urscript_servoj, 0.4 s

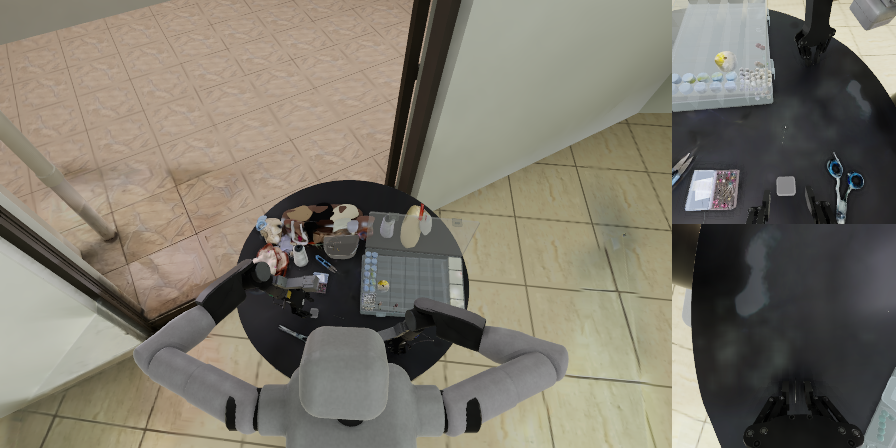R joints 60 66 -92 -126 6 42 55, 243 -153 12, -4 19 -98, 97 25 1, 18. L joints -59 62 78 -103 -27 19 -60, 357 128 69, -7 -56 -83, -99 12 0, 45. Camera -106 22 1327, 53 1 -85, 1 -100 -1
servoj([1.0558, 1.1490, -1.6062, -2.2060, 0.1003, 0.7297, 0.9659]) # right
rq_move(190) # right
servoj([-1.0374, 1.0830, 1.3652, -1.7933, -0.4626, 0.3334, -1.0516]) # left
rq_move(91) # left

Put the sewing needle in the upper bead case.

servoj([1.0478, 1.1455, -1.6100, -2.1998, 0.1000, 0.7233, 0.9579]) # right
rq_move(242) # right
rq_move(92) # left
